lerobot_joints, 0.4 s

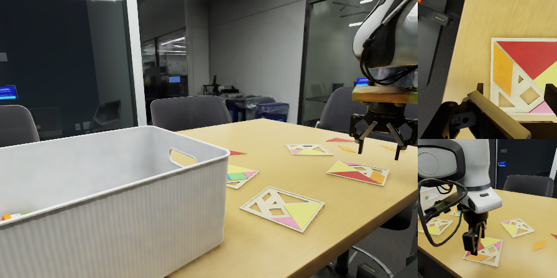R joints -53 -17 36 -159 15 145 37, 358 -128 63, 0 0 -100, 93 37 0, 75. Camera 26 535 273, 86 -45 -26, -47 -88 -2
{"j1.pos": -52.8, "j2.pos": -16.8, "j3.pos": 35.9, "j4.pos": -158.7, "j5.pos": 15.4, "j6.pos": 144.6, "j7.pos": 37.2, "grip.pos": 85}

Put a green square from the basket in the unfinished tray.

{"j1.pos": -44.3, "j2.pos": -24.9, "j3.pos": 36.0, "j4.pos": -158.1, "j5.pos": 19.5, "j6.pos": 136.1, "j7.pos": 35.5, "grip.pos": 85}
